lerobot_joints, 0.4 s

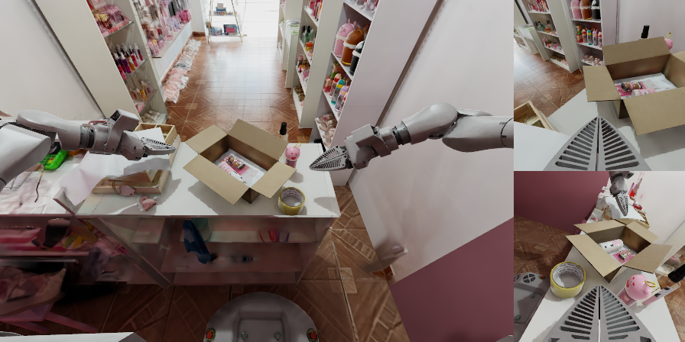R joints 36 -61 -124 -69 50 41 53, 538 -163 125, 7 80 -59, 95 13 30, 0. L joints 40 60 5 -86 -25 24 -58, 621 334 126, 53 -57 -63, -76 -65 -6, 0. Base. Head 0 48. Camera 61 27 624, 68 0 -74, 1 -100 0
{"right_j1.pos": 36.1, "right_j2.pos": -60.9, "right_j3.pos": -124.0, "right_j4.pos": -68.8, "right_j5.pos": 50.3, "right_j6.pos": 40.9, "right_j7.pos": 53.3, "right_grip.pos": 0, "left_j1.pos": 39.7, "left_j2.pos": 60.0, "left_j3.pos": 5.0, "left_j4.pos": -85.7, "left_j5.pos": -25.5, "left_j6.pos": 24.2, "left_j7.pos": -58.4, "left_grip.pos": 0, "forward.pos": 0.0, "left.pos": 0.0, "turn_left.pos": 0.0, "pan.pos": 0.0, "tilt.pos": 47.6}

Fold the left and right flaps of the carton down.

{"right_j1.pos": 34.2, "right_j2.pos": -58.7, "right_j3.pos": -124.0, "right_j4.pos": -67.8, "right_j5.pos": 49.6, "right_j6.pos": 41.0, "right_j7.pos": 50.8, "right_grip.pos": 0, "left_j1.pos": 37.2, "left_j2.pos": 57.7, "left_j3.pos": 7.9, "left_j4.pos": -83.5, "left_j5.pos": -23.7, "left_j6.pos": 23.2, "left_j7.pos": -57.7, "left_grip.pos": 0, "forward.pos": 0.0, "left.pos": 0.0, "turn_left.pos": 0.0, "pan.pos": 0.0, "tilt.pos": 47.5}
